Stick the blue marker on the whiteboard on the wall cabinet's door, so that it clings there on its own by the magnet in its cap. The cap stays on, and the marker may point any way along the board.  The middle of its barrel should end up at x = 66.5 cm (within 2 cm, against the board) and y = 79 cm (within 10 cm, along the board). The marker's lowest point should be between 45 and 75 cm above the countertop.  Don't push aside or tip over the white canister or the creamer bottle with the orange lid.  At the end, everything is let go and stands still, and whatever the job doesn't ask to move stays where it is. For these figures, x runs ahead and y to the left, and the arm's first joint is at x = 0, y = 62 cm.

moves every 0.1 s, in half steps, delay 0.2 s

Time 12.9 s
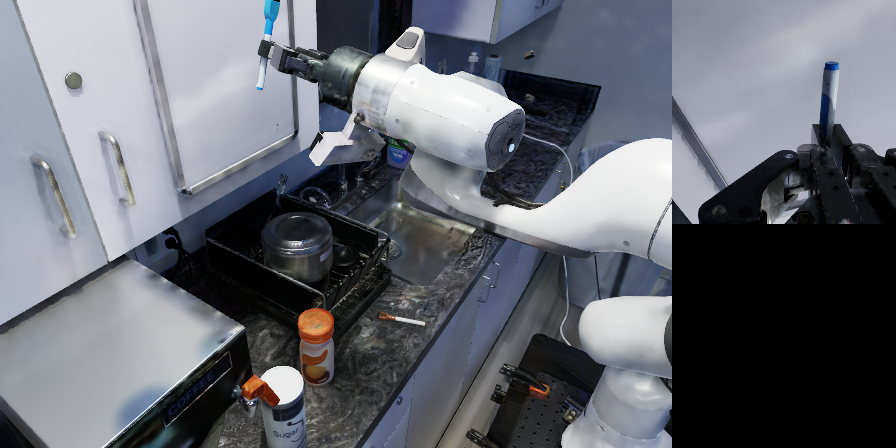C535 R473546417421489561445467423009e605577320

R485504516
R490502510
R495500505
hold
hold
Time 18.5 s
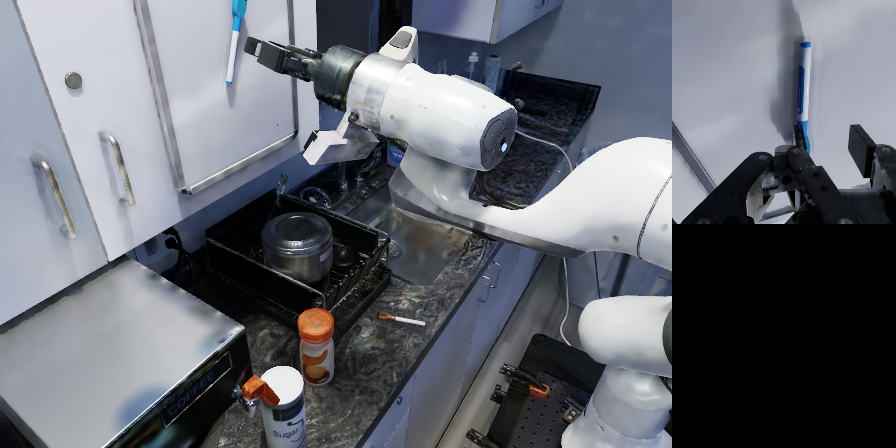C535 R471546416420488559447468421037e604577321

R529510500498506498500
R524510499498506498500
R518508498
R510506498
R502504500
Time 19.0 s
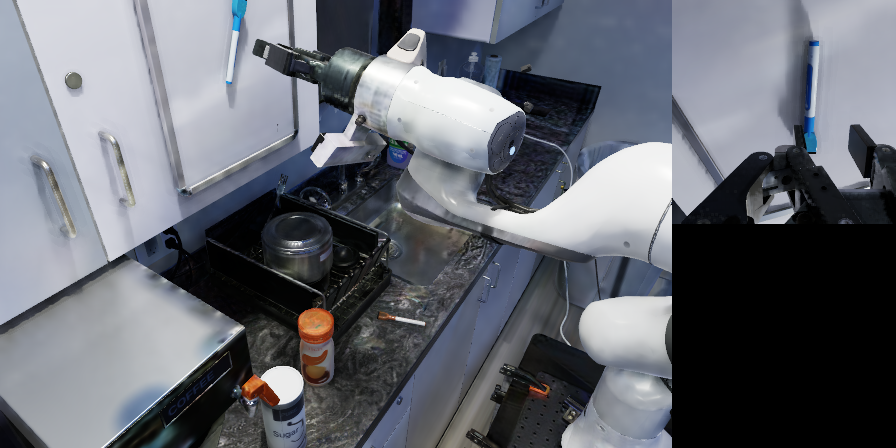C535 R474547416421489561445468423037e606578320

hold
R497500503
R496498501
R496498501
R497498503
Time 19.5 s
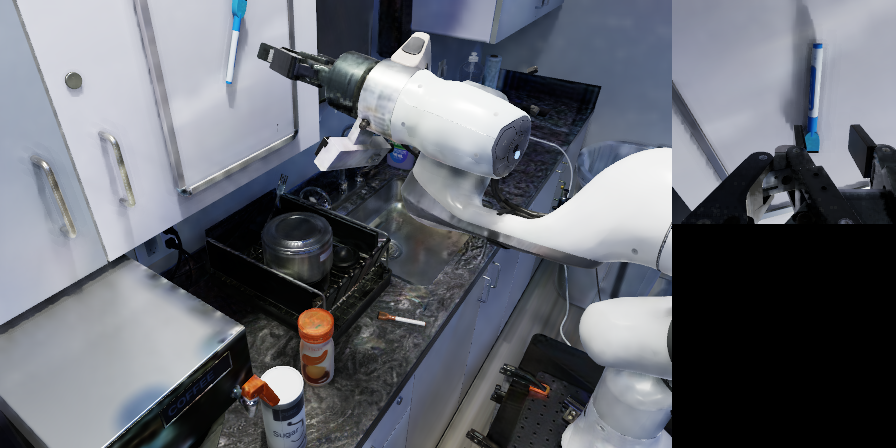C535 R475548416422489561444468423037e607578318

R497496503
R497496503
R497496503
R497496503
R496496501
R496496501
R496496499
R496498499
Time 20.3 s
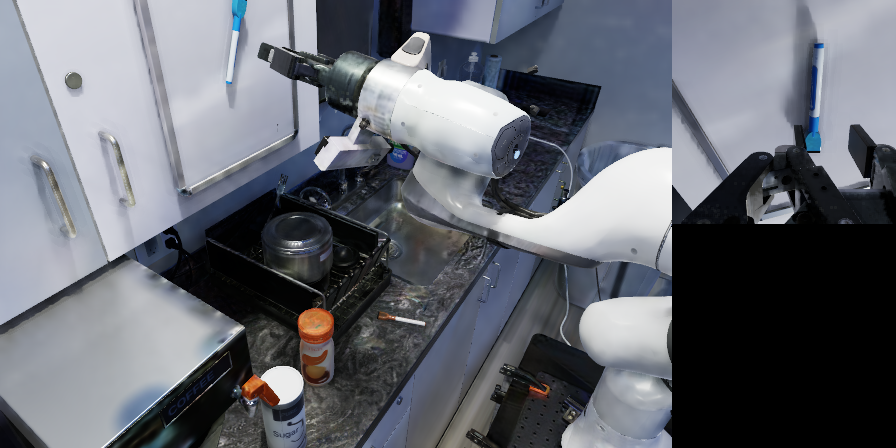C535 R475548416422489562444467424037e607578318

R496498499
R496500499
R496502499
R496502499
R496502499
hold
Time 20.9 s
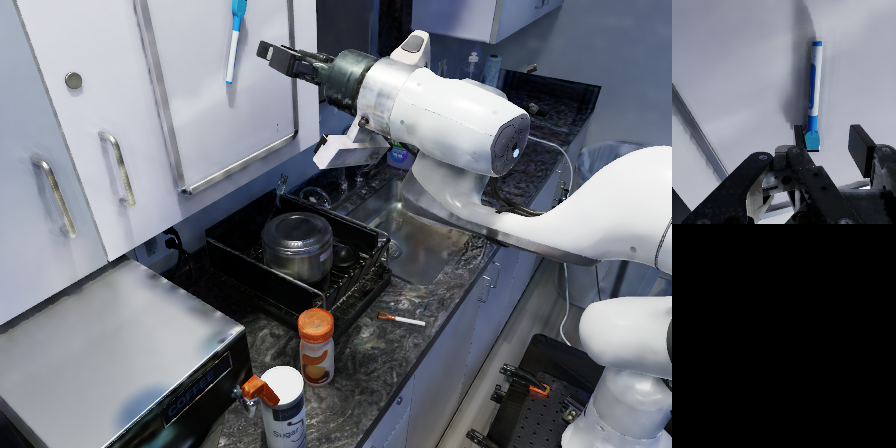C535 R475547416422489561445467423037e607578319

done
